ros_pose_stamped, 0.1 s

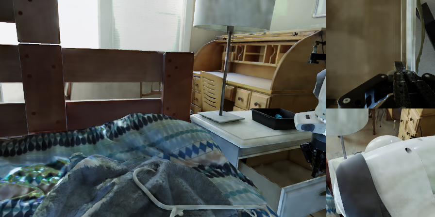R 323 -124 6, 6 -28 -96, -89 43 -18, 0. Camera 280 671 359, 63 -73 -25, -75 -66 4
pose: {position: {x: 0.3225, y: -0.1238, z: 0.0061}, orientation: {x: 0.517, y: -0.844, z: 0.135, w: 0.048}}
gripper: {position: 0.0004}

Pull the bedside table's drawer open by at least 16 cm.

pose: {position: {x: 0.3055, y: -0.1328, z: 0.0081}, orientation: {x: 0.523, y: -0.842, z: 0.124, w: 0.058}}
gripper: {position: 0.0000}
